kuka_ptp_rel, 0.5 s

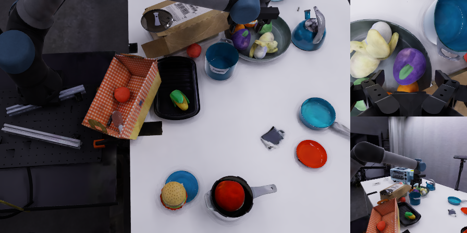R joints -181 -47 65 -102 -90 88, 736 126 93, -10 0 -99, -99 -3 10, 85. Camera 450 -618 926, 2 45 -89, 100 -6 -1

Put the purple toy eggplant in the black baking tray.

PTP_REL {A1 -0.02, A2 0.85, A3 2.23, A4 -3.07, A5 0.00, A6 -0.01}
GRIP(84.8)
